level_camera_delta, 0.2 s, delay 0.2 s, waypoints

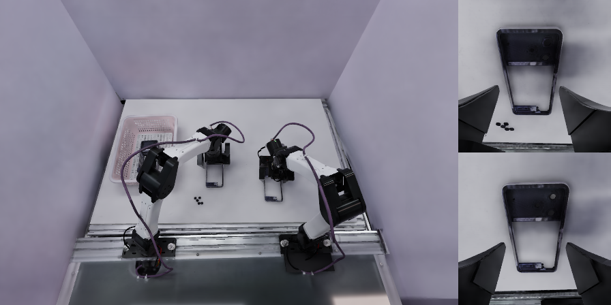R 202 925 430, 1 96 26, 100 1 -5, 91. L -63 925 500, -1 97 25, 100 0 2, 91. Camera 961, 0 85 52, 100 -1 0

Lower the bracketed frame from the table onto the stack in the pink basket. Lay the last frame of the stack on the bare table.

R500507503500500500501 L499507500500501500501
